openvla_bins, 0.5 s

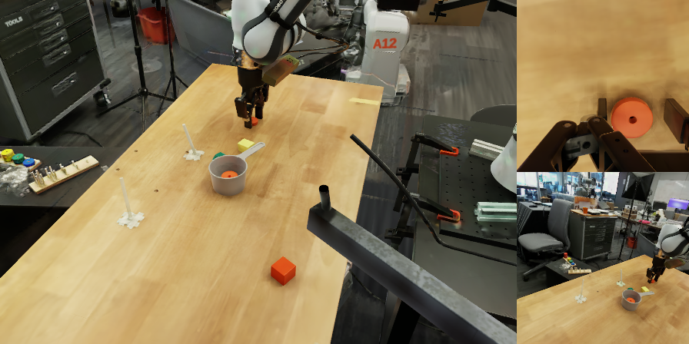R -13 -144 1182, 3 80 60, -50 53 -69, 56. Camera 639, 0 -78 -62

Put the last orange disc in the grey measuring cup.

128 128 128 129 128 129 161
